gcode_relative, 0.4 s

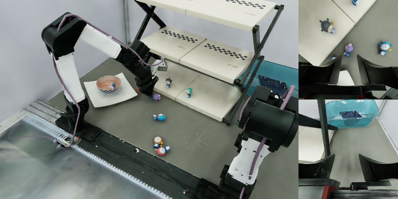R 333 -311 77, 97 1 -23, -1 -100 -9, 86. L 311 143 53, 39 -53 -75, -81 -59 0, 52. Camera -395 -261 700, 65 38 -65, 51 -86 0

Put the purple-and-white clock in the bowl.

T2 G91 G1 X6.5 Y-7.4 Z-14.5 A0.0 B0.0 C0.0 S53.4
